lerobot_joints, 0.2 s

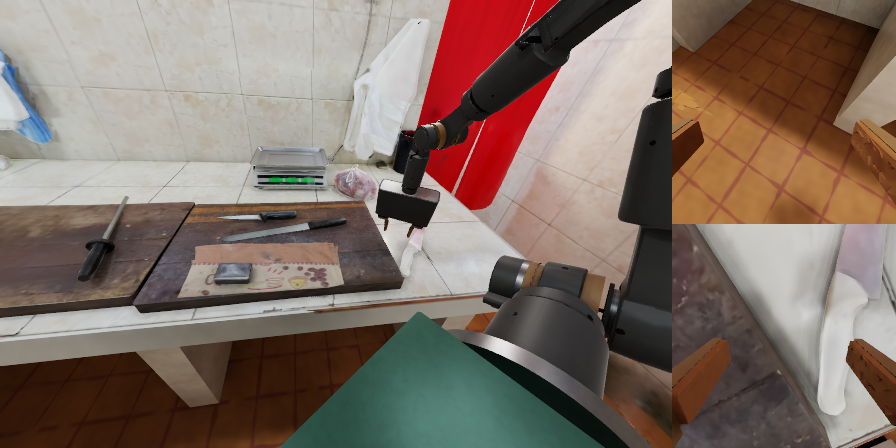R joints 73 78 64 111 -12 35 43, 351 -526 90, 10 -18 -98, -88 -47 -1, 60. L joints -83 -89 106 -103 19 46 -21, 536 426 -297, 73 1 -68, -1 -100 -3, 72. Base. Head -40 37. Camera 86 -36 477, 59 -55 -59, -64 -76 7
{"right_j1.pos": 73.4, "right_j2.pos": 78.2, "right_j3.pos": 64.3, "right_j4.pos": 110.6, "right_j5.pos": -12.1, "right_j6.pos": 34.5, "right_j7.pos": 43.3, "right_grip.pos": 83, "left_j1.pos": -83.3, "left_j2.pos": -88.5, "left_j3.pos": 105.5, "left_j4.pos": -102.9, "left_j5.pos": 18.6, "left_j6.pos": 46.2, "left_j7.pos": -20.8, "left_grip.pos": 100, "forward.pos": 0.0, "left.pos": 0.0, "turn_left.pos": 0.0, "pan.pos": -40.2, "tilt.pos": 37.3}

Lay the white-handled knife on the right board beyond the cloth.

{"right_j1.pos": 73.9, "right_j2.pos": 78.3, "right_j3.pos": 59.5, "right_j4.pos": 115.1, "right_j5.pos": -11.6, "right_j6.pos": 30.7, "right_j7.pos": 46.3, "right_grip.pos": 83, "left_j1.pos": -83.3, "left_j2.pos": -88.5, "left_j3.pos": 105.5, "left_j4.pos": -102.9, "left_j5.pos": 18.6, "left_j6.pos": 46.2, "left_j7.pos": -20.8, "left_grip.pos": 100, "forward.pos": -0.1, "left.pos": 0.0, "turn_left.pos": 0.0, "pan.pos": -40.2, "tilt.pos": 37.2}
